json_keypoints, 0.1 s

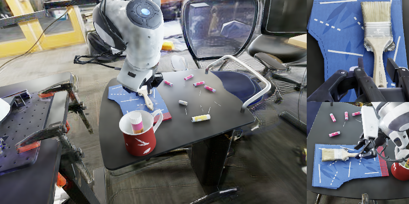R 442 87 56, 0 51 -86, 100 -2 -1, 41. Camera 355 -441 414, 18 77 -61, 95 -30 -9
{"arm": {"points": [442.5, 25.1, 158.7, 412.2, 87.3, 56.1, 472.8, 86.2, 55.4]}}

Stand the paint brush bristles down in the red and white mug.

{"arm": {"points": [455.6, 36.0, 151.4, 427.1, 104.1, 52.1, 487.2, 102.4, 51.9]}}
